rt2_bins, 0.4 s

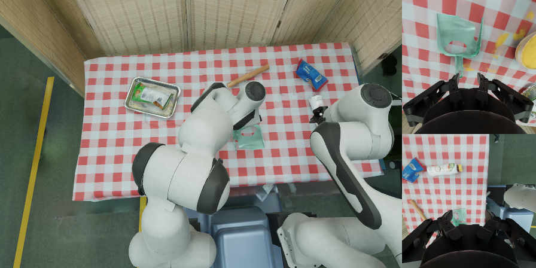R 335 -255 305, 1 0 -100, -100 1 -1, 85. L 508 -33 96, 15 2 -99, -21 98 -1, 48. Camera 102 161 1175, 29 -2 -96, -7 -100 0

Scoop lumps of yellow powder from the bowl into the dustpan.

0 128 128 128 128 128 128 0 111 172 126 127 135 136 111
